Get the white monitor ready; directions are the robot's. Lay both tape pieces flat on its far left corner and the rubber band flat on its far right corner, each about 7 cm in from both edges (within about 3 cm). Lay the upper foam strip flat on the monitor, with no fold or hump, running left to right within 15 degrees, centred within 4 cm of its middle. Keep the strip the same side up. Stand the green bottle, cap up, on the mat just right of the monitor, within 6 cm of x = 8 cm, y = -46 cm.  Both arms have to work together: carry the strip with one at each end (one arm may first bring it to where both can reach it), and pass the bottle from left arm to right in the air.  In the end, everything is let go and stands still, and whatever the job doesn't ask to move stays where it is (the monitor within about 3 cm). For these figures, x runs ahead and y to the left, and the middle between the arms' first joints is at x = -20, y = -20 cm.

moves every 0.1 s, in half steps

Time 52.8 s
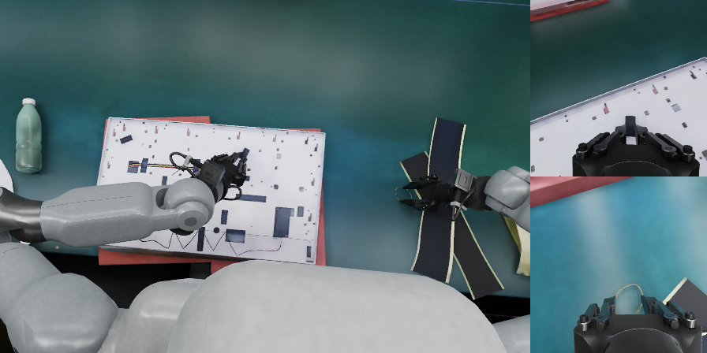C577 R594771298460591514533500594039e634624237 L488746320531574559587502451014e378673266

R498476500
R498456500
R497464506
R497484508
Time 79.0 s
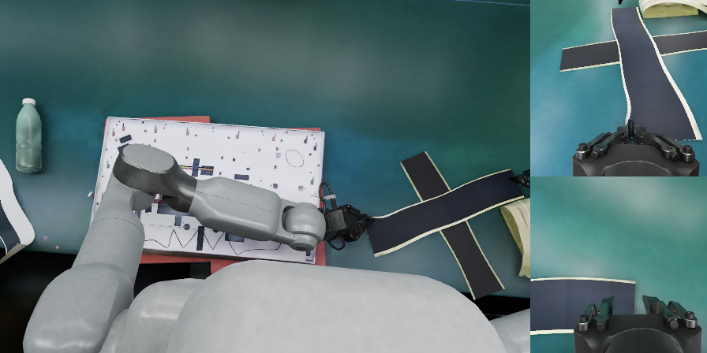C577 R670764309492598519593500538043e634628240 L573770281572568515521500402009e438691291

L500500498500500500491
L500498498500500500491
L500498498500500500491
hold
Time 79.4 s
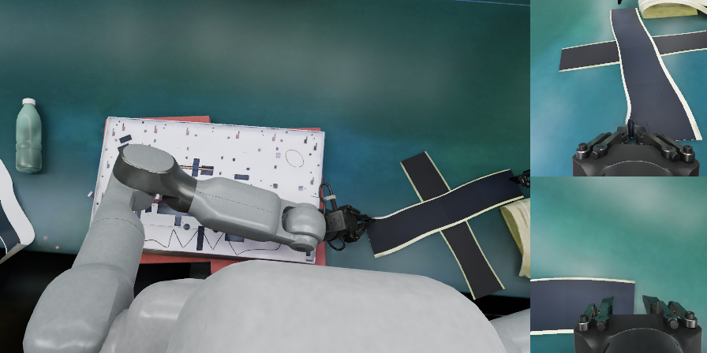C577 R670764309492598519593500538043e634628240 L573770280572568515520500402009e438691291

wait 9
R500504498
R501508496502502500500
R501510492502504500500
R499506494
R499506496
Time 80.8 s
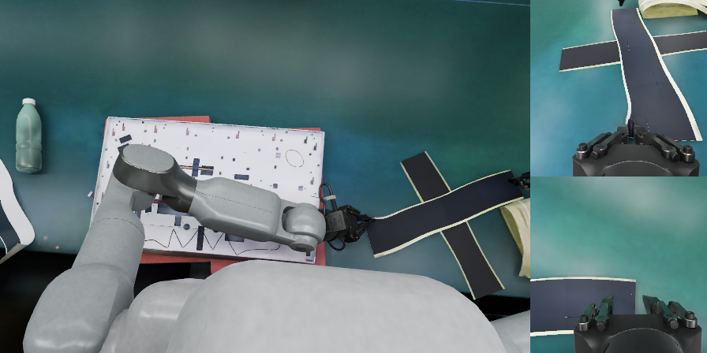C577 R670766307492598519593500536043e634629239 L573770280572568515521500402009e438691291

R501506496500502498500
R501508494
R499506496
R501506496500502500500
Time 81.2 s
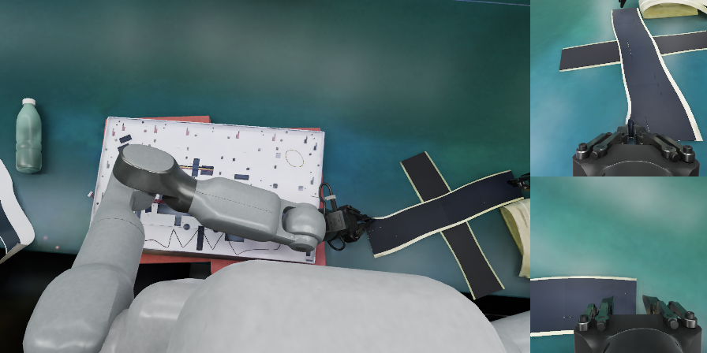C577 R670767307493598519594500535043e634629239 L573770280572568515521500402009e438691291

R503508494
R503508494500504500500
R503504496
R503506496
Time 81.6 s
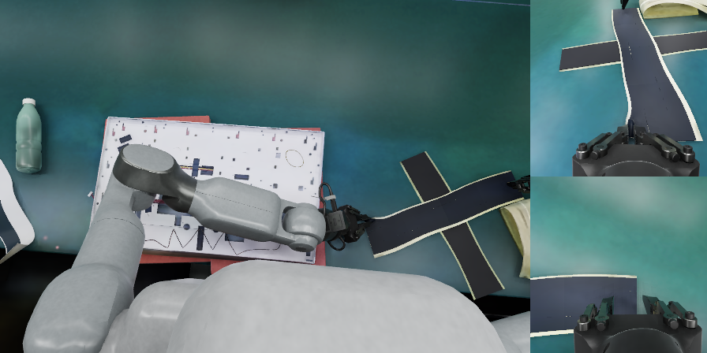C577 R671768306493598519594500533043e634629238 L573770280572568515521500402009e438691291

R501508496502502500500
R501508494502504500500
R499506494
R500504498
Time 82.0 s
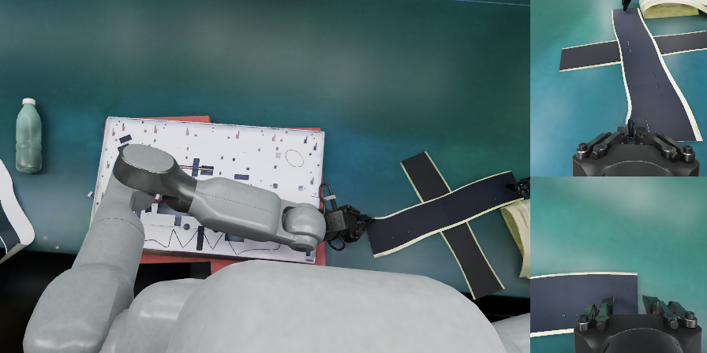C577 R671769304493598520595500531043e635630237 L573770280572568515521500402009e438691291

R500504500
R502506500
R502506502
R504506501
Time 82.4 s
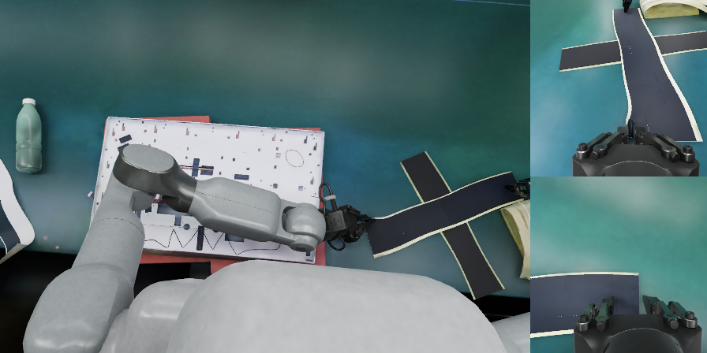C577 R670770304493598520595500531043e635630238 L573770280572568515521500402009e438691291

R503504504
R503504504
R503506504
R504506501
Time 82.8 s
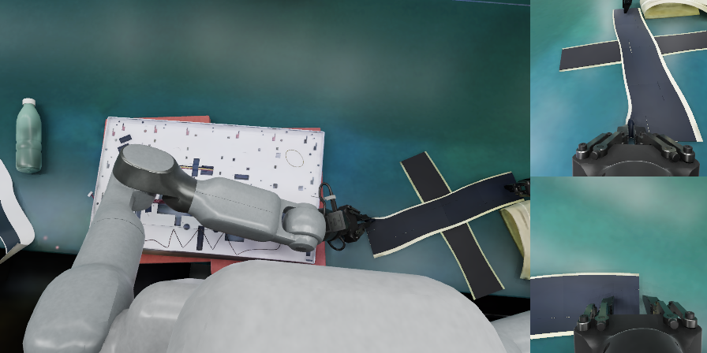C577 R670771304493598520595501531044e634631238 L573770280572568515521500402009e438691291

R504506501
R500500500
R500500500500500500500
R500498500
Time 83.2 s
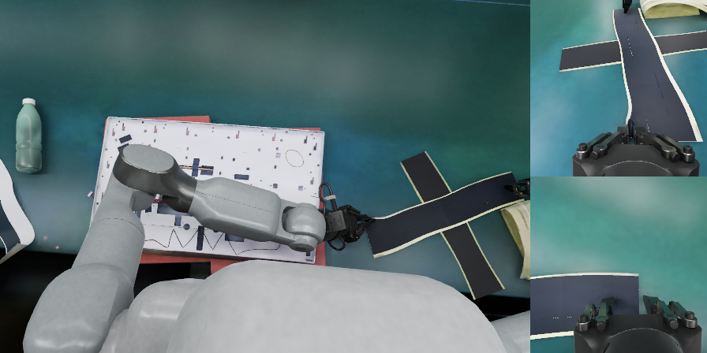C577 R671771304493598520595501531045e634631238 L573770280572568515521500402009e438691291

hold
R500500500500500500460
R500500500500500500460
R504500499500500498467
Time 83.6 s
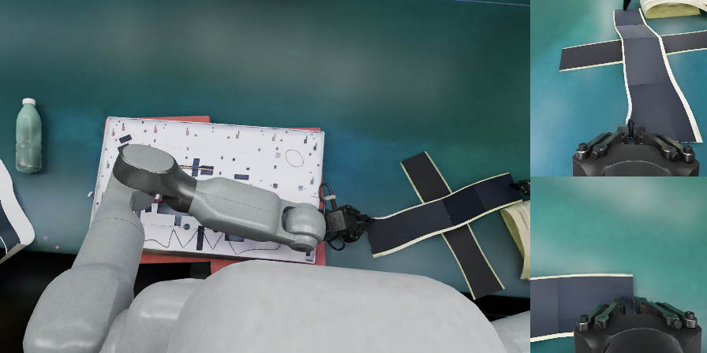C577 R671771304493598520595500531012e634631238 L573770280571568515521500402009e438691291

R498502498500500500485
R500500500500500500493
R500500500500500500493
R500500502500500500493
R500498502
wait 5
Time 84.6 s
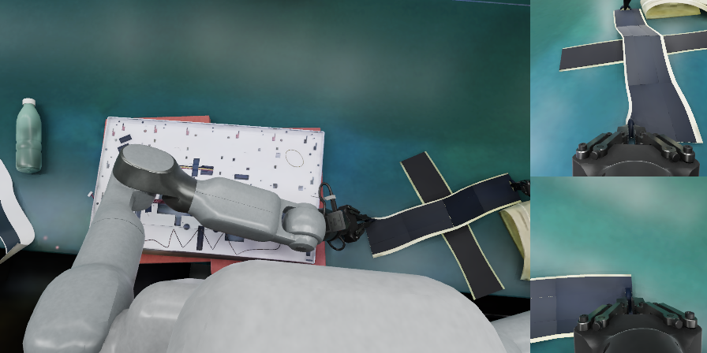C577 R670771304493598520595501531008e635631238 L573770280571568515521500402009e438691291

R497490504 L497490504
R491482509 L491482509
R482460513 L482458515
R478442513 L476440515
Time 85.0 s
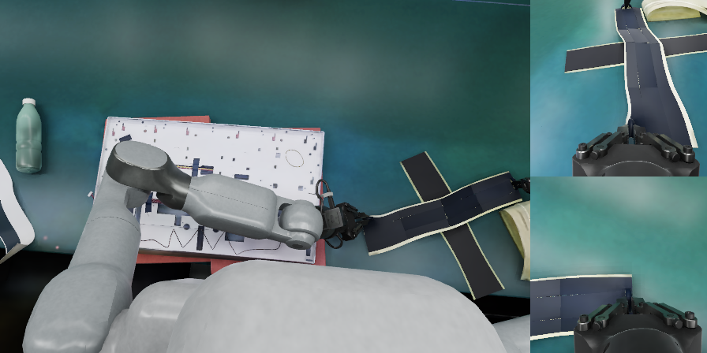C577 R669766305493598518595501531008e635628235 L570765282571569515521500402009e435689292

R476430517 L477428511
R474428516 L477428507
R469430512 L472430504
R465430513504502503493 L469432506
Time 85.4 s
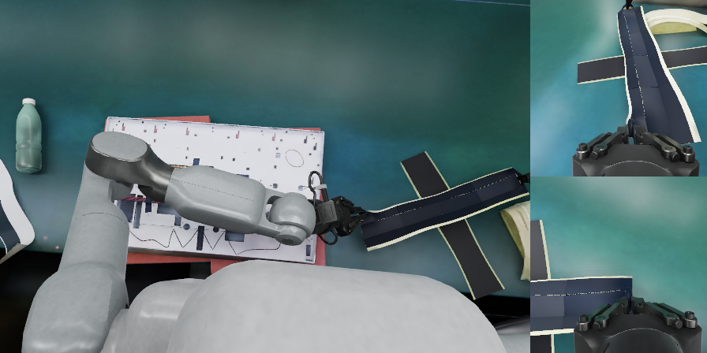C577 R665754305494598518595500531009e637626224 L565754283571569515521500402009e429684295

R456438516505502507493e504502451 L459440510502504498491e459444528
R448446519505502509493e501500466 L451446513e454430530
R441458514501504508493 L440462520502504500491
R436468517501504510493 L436472517500506500491
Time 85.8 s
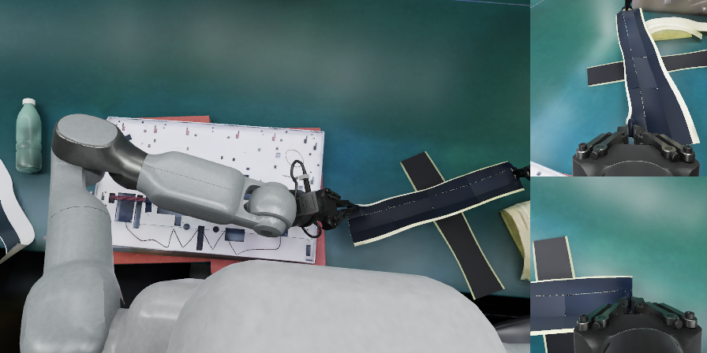C577 R654743307489598518596505528009e637626216 L554743286572568513518500402009e417672299

R429482516500504512493e499480506 L430484521
R431490511498504512493e495456525 L431488525500506500491e437440498
R438494502495502509493 L430494523500506500491e439440496
R439498498495502509493 L429494528502504502491
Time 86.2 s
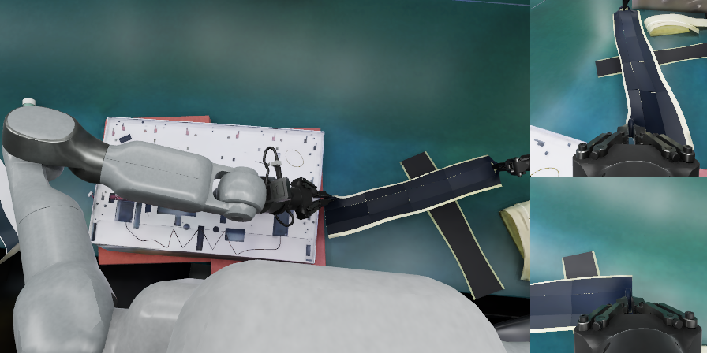C577 R640741309481596518596514525009e637621218 L540741290573568511515500401009e404661297

R435500499497504510493 L430498519500506502491
R435500499497504510493e493464523 L432494521
R435498499495504511493e491464525 L431496525502504500491
R439498496495502509493 L432496523502506500491
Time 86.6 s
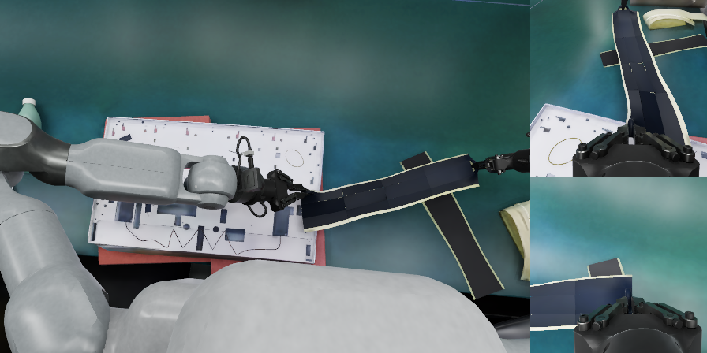C577 R629740310474595517595522521009e636616222 L528740294573568508511500401009e393654293

R437500496497504508493 L430498523
R431498499497504510493e491472523 L430496523500504500491
R431498499497504510493e488462530 L430496519500506500491
R438500492495502507493 L429498526e449484448
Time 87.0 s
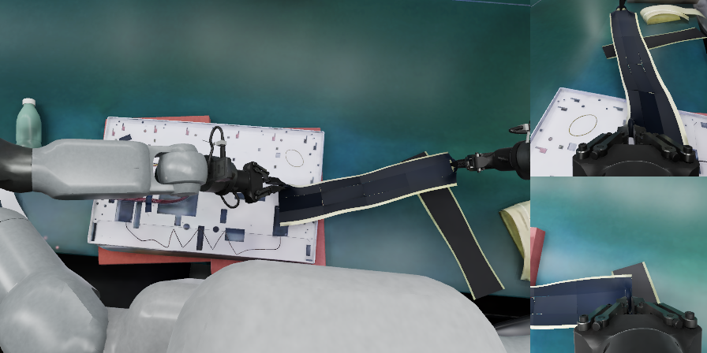C577 R614739310467593517594530517009e634611225 L513739298574567505506500400009e381647284

R434502489497504506493 L429500524500504502491e450490446
R430500493499504508493e489472524 L430498521
R427498496499504510493e482460535 L430496523502504500491
R438502488495502505493 L430498521
